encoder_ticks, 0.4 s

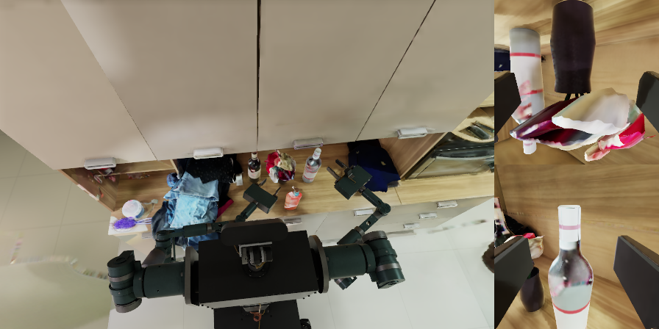R joints -97 98 148 -111 92 92 -80, 465 -429 268, 82 57 -1, 57 -82 1, 56. L joints 49 93 6 -69 39 38 85, 473 -142 104, 71 -63 -32, 67 75 0, 80. Camera -135 19 1393, 50 -3 -86, -10 -99 -2
942,3162,3731,790,3096,3100,1136,56,2608,3106,2111,1264,2488,2482,3020,80

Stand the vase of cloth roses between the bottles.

942,3160,3730,800,3097,3099,1129,56,2613,3071,2107,1179,2451,2530,3069,80
